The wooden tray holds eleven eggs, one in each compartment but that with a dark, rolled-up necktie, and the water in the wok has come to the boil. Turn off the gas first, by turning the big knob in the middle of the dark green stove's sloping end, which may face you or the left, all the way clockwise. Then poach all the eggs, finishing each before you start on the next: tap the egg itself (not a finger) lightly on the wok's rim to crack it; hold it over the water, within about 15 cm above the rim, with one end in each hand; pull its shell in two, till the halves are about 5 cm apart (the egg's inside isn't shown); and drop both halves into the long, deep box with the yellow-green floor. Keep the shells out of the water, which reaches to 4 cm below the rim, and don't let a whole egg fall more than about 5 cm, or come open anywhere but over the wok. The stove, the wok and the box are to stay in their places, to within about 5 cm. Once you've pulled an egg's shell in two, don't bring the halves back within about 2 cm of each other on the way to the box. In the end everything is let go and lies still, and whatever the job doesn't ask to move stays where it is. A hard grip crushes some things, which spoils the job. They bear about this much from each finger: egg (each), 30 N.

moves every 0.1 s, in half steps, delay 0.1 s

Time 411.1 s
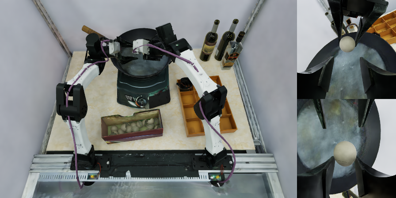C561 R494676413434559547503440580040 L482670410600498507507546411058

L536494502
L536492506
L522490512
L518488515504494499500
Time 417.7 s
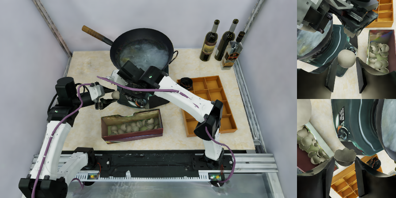C561 R483685358466584542538471588040 L460674349588524540534527410040

R521548434484522485490 L472558459489488504490
R517550432484520485490 L474556459489490504490
R519552434484522485490 L474562459489490504490
R519560432484524483490 L471574453487490506490
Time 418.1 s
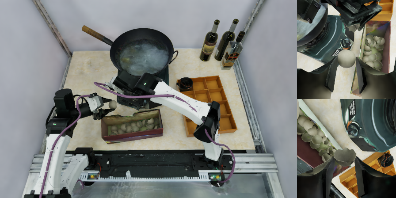C561 R481689349470587539544476587040 L456681341585527545539526411040

R522556439487520482490 L476564462487492504490
R521552445487518482490 L481554465488494502490
R523548455489516482490 L485544469489496502490
R525552459489516480490 L487546470490496500490
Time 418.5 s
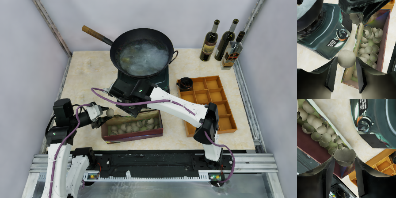C561 R479693342473589536549481585040 L452689335581532549543524413040

R527556460489514478490 L490538472492498499490
R526554462491512478490 L494532475492500499490
R528550466491510478490 L497526479492502497490
R529546470493510479490 L501522482495502495490
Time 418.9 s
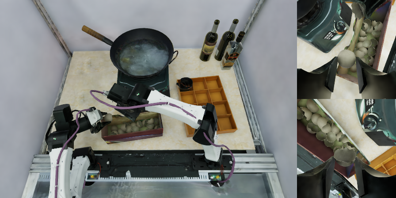C561 R478696338475591534553483583040 L449695332578536551546523414040

R528544474493508479490 L501520482495502495490
R528544474493508479490 L501518482497502493490
R531546472493508479490 L501516482495502493490
R532542475495506479490 L504512486497504493490
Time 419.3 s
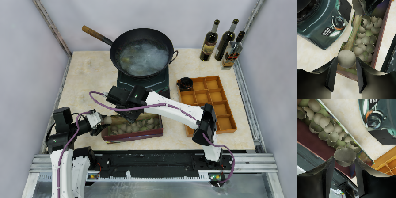C561 R478698336476591533555485582040 L448697330576538552547522415040

R534538479495504479490 L510506487497506491490
R531532483497504479490 L511502492498508489490
R530530487497504481490 L511500494498506489490
R530530487497504481490 L511500496498506489490
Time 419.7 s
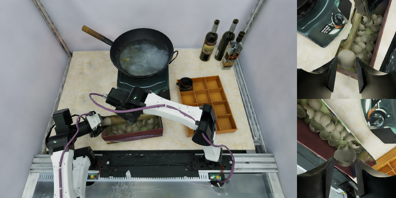C561 R478699335477592533556485582040 L447699329576539552547522415040

R530530487497502481490 L511500496498506489490
R528528488497502481490 L511498498497506491490
R524520492498502486490 L506498499499504494490
R515510496499502492490 L504498501
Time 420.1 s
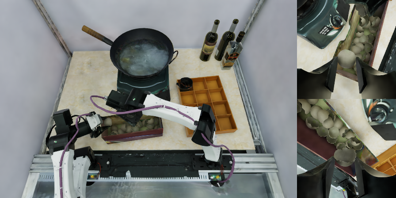C561 R480702333483593532556483581040 L448699328578537551546520414040

R508502499
hold
R498494502
R498494500
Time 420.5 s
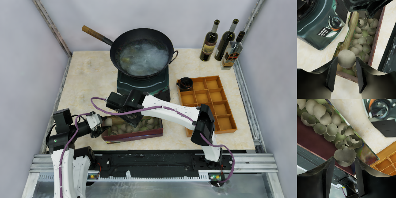C561 R482703333486594532556481581040 L449698328579536550546519413040

R498494500
R498496500
R498496500
R498496500
R498496500
R498496500
R498496500
R498496500
R498496500
R498496500
R498496500
R498496502
R498496502
R498494502502498502522 L500502500500500500522
R498494502502498502522 L500502500500500500522
R498496500500498502519 L500502500500500500519
hold
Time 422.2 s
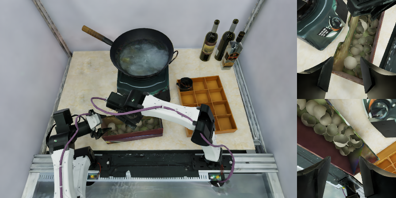C561 R482703333486594532556481581060 L449698328579536550546520413060

hold
hold
hold
R510482502500490500500 L495482505
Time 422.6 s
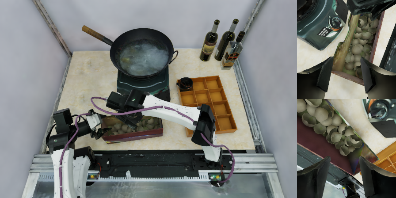C561 R482703333485594532556481581061 L449699328579536550546520413061

R522464501500480498500 L490462513
R540434504500466500500 L484432522
R558412505498456498500 L481400527
R568396507498450498500 L484386524504504499500
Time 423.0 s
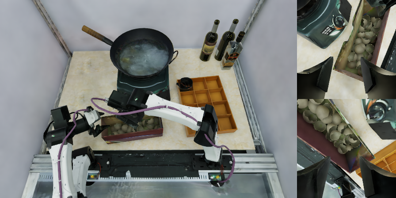C561 R484698333481593531548481586061 L446695332577538551548519414061

R571390509497446495500 L487386520503506496500
R552422506497458495500 L499420504501506494500
R537460498495472493500 L507452491501508492500
R523494494493484491500 L515478480499506492500
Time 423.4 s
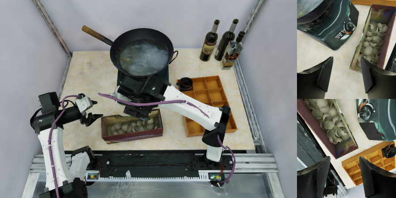C561 R492682335473592528529480594061 L442681338577538551547520414061

R513506494493490491500 L515482482501506494500
R509506497495494493500 L515478484503504494500
R506506499495498495500 L514480488503504494500
R504504501 L512480490503504494500
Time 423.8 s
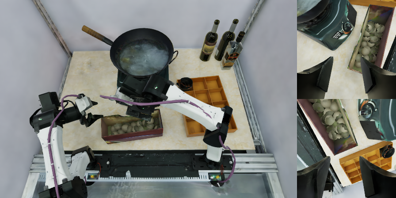C561 R493682334474593525524481595061 L442681337577538550547518414061

L509482493503504496500
R497502504 L505490497
R495504503 L502496498
R496508501
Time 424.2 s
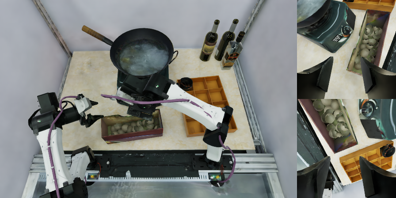C561 R494681334474594524524482595061 L444678335579536550546520414061

R496506501 L498504502
L498504502
L497502504
L500502502
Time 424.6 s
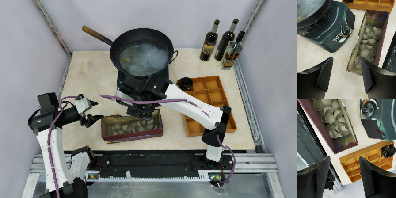C561 R494683334475594523524482595061 L444678335579536550546520413061

hold
hold
hold
hold
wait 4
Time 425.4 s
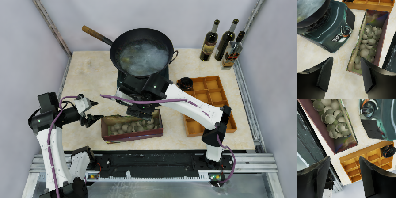C561 R493682334475594524524482595061 L444678335579536550546519413061

hold
hold
hold
hold
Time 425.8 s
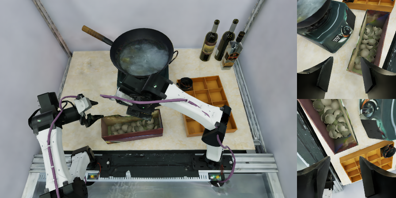C561 R493682334475594524524482595061 L444678335579536550546519413061

hold
hold
hold
hold
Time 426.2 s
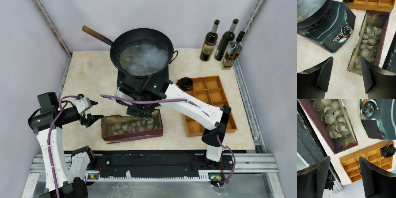C561 R493682334475594524524482595061 L444678335579536550546519413061

done
